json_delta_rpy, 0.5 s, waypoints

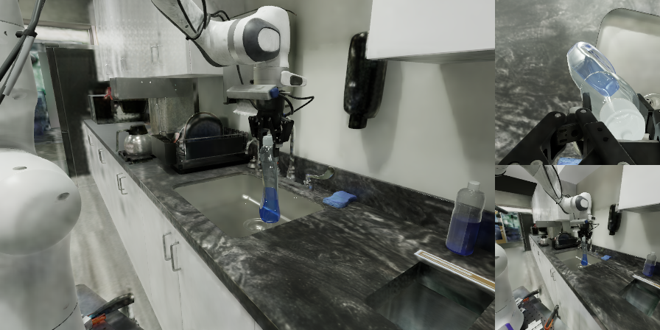R 548 -74 236, 0 1 -100, 19 98 1, 45. Camera -101 -449 411, 79 55 -27, 57 -82 0

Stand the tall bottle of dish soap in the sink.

{"arm": {"position": {"x": 53.4, "y": 97.9, "z": -46.9}, "rotation": {"roll": 0.1, "pitch": 0.0, "yaw": -0.3}, "grip": 0.06}}
